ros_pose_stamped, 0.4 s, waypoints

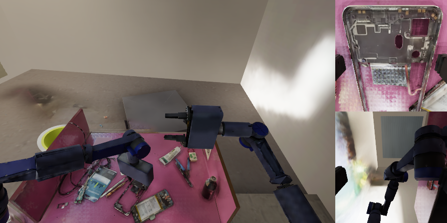R 662 -15 377, 0 100 0, 0 0 -100, 82. L 677 109 24, -3 -3 -100, -46 -89 4, 82. Base. Camera 292 -1 710, 81 -2 -59, 0 -100 3
right_pose: {position: {x: 0.6624, y: -0.0155, z: 0.3774}, orientation: {x: -0.706, y: 0.000, z: -0.002, w: 0.708}}
right_gripper: {position: 0.0820}
left_pose: {position: {x: 0.6771, y: 0.1087, z: 0.0244}, orientation: {x: 0.972, y: -0.236, z: -0.011, w: 0.016}}
left_gripper: {position: 0.0819}
base: {forward: 0.0000, left: 0.0000, turn_left: 0.000}

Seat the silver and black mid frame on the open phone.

right_gripper: {position: 0.0814}
left_pose: {position: {x: 0.6774, y: 0.1074, z: 0.0149}, orientation: {x: 0.972, y: -0.236, z: -0.011, w: 0.016}}
left_gripper: {position: 0.0818}
base: {forward: 0.0000, left: 0.0000, turn_left: -0.001}
